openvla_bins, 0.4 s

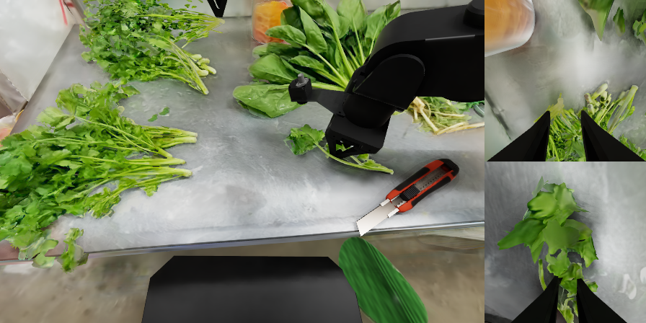R 163 -20 365, 0 51 86, 48 -75 45, 18. L -44 -310 428, 0 51 86, -10 86 -50, 33. Base. Camera 318, 0 -50 -86

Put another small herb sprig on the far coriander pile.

128 128 128 128 128 128 45 131 121 115 127 129 128 87 128 128 128
